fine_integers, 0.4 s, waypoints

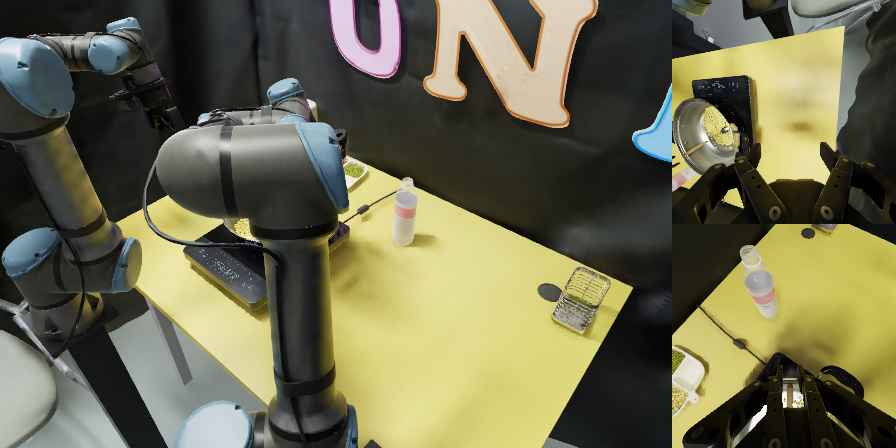R 589 -11 165, 19 -29 -94, -82 -57 1, 24. L 437 437 225, 1 -26 -96, 0 96 -26, 87. Camera -120 -666 912, 56 52 -65, 67 -75 -2
58851,-1149,16527,26034,-13508,4648,2435,43700,43660,22492,-65,31092,-4151,8728

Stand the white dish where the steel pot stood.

58449,-486,23941,26065,-13536,4661,2458,43699,43682,22496,-66,31092,-4152,8716
